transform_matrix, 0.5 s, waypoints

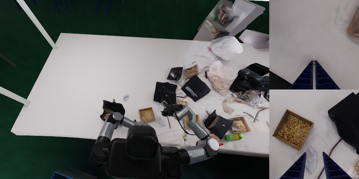R 400 -241 205, 36 35 -87, 71 -71 0, 36. L 214 -45 13, 16 13 -98, 62 -78 0, 7. Camera 18 12 1338, 46 2 -89, 7 -100 1
right matrix: 0.609 0.709 0.355 0.400 0.616 -0.705 0.351 -0.241 0.499 0.005 -0.866 0.205; gripper: 0.036
left matrix: 0.765 0.624 0.159 0.214 0.610 -0.782 0.131 -0.045 0.205 -0.003 -0.979 0.013; gripper: 0.007

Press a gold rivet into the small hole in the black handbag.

right matrix: 0.591 0.728 0.348 0.396 0.626 -0.685 0.373 -0.225 0.510 -0.002 -0.860 0.205
left matrix: 0.590 0.798 0.124 0.222 0.782 -0.603 0.160 -0.041 0.203 0.003 -0.979 0.047; gripper: 0.000
